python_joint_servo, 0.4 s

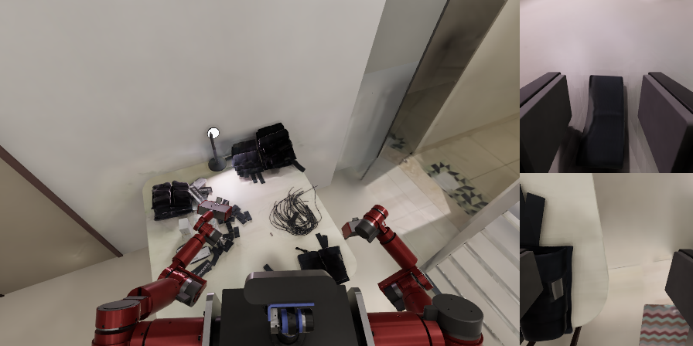R joints 139 -79 50 88 36 -110 -147, 433 -361 121, 17 3 -98, 18 -98 0, 77. L joints -118 -101 116 -43 17 19 -24, 681 253 24, 77 -25 -58, -31 -95 0, 39. Camera -85 39 1232, 62 1 -78, -2 -100 -3
right.servo_j([2.433, -1.380, 0.873, 1.528, 0.621, -1.918, -2.573])
right.gripper.move(0.077)
left.servo_j([-2.054, -1.760, 2.018, -0.743, 0.296, 0.332, -0.418])
left.gripper.move(0.039)

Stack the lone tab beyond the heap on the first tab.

right.gripper.move(0.078)
left.servo_j([-2.061, -1.765, 2.010, -0.713, 0.306, 0.312, -0.419])
left.gripper.move(0.038)
